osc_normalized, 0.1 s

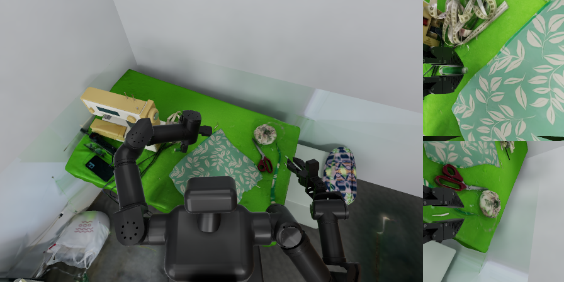R 380 -415 104, 82 22 -53, 26 -97 -1, 23. L 486 149 75, -1 30 -95, -100 -2 0, 17. Camera -150 -22 1275, 49 1 -87, -2 -100 -2

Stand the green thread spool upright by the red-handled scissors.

[0.000, 0.000, 0.000, 0.000, 0.000, 0.000, 0.55, -0.001, -0.006, 0.001, 0.000, 0.000, 0.000, 0.92]
